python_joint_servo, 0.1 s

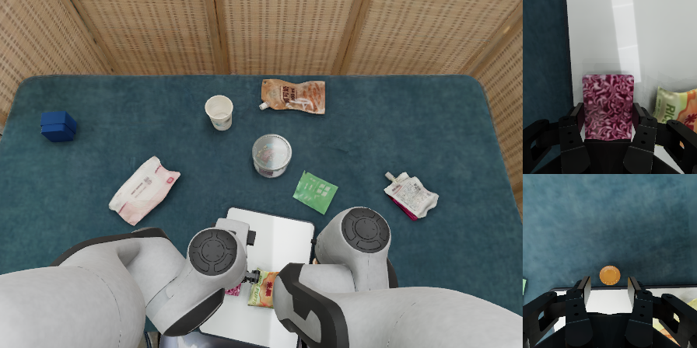R joints -73 -3 90 -167 16 167 59, 328 -177 52, 0 1 -100, -97 23 0, 44. L joints -8 8 -24 -161 13 168 -80, 295 34 34, 0 -1 -100, -18 -98 1, 52. Camera 218 -29 865, 37 0 -93, 2 -100 1
right.servo_j([-1.277, -0.053, 1.565, -2.913, 0.274, 2.911, 1.035])
right.gripper.move(0.044)
left.servo_j([-0.147, 0.140, -0.419, -2.814, 0.230, 2.933, -1.392])
left.gripper.move(0.052)

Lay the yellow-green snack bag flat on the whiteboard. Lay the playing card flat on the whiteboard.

right.servo_j([-1.299, -0.058, 1.595, -2.911, 0.267, 2.909, 1.048])
right.gripper.move(0.045)
left.servo_j([-0.183, 0.174, -0.355, -2.801, 0.320, 2.958, -1.453])
left.gripper.move(0.042)
